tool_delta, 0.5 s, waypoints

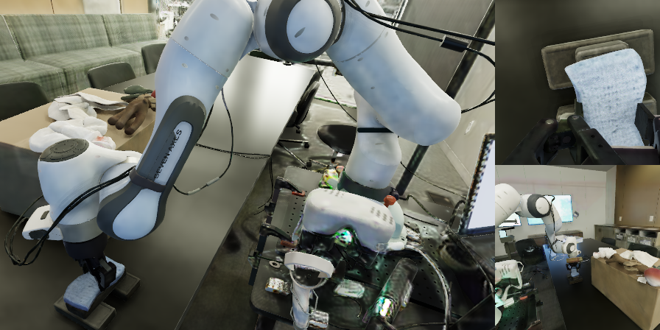R -259 595 378, 0 100 1, 84 0 -54, 53. Camera 666, 8 53 84, 99 -15 0

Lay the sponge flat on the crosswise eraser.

R498502502500500498460
